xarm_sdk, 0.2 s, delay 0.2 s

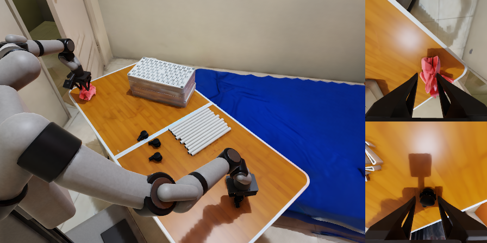R 537 -301 34, 3 -1 -100, 85 -52 3, 49. L 270 596 79, 1 0 -100, -65 76 -1, 41. Camera 134 -507 860, 40 56 -73, 82 -58 0
right.set_servo_cartesian([537.1, -301.2, 33.9, 178.0, -0.2, 58.5])
right.set_gripper_position(466)
left.set_servo_cartesian([270.2, 596.1, 79.3, -179.5, 0.4, -139.5])
left.set_gripper_position(383)

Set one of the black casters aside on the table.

right.set_servo_cartesian([539.1, -300.2, 24.5, 177.5, -0.4, 58.8])
right.set_gripper_position(459)
left.set_servo_cartesian([270.0, 596.0, 79.1, -179.5, 0.4, -139.6])
left.set_gripper_position(392)
